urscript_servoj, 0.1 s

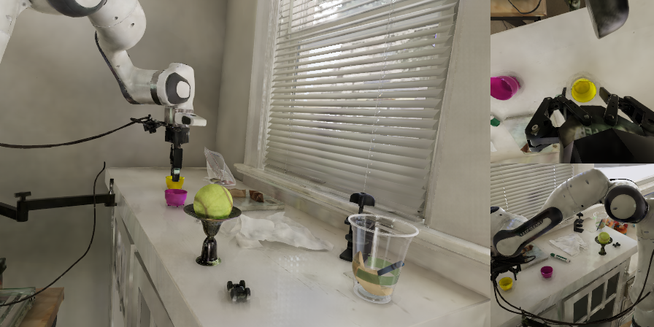R joints 17 16 34 -109 -11 123 58, 405 456 35, 0 0 -100, 1 100 0, 80. Camera 317 -591 241, 29 95 -13, 96 -28 9
servoj([0.2981, 0.2848, 0.5878, -1.9082, -0.1996, 2.1429, 1.0044])
rq_move(24)

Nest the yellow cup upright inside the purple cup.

servoj([0.2985, 0.2858, 0.5885, -1.9006, -0.1982, 2.1365, 1.0029])
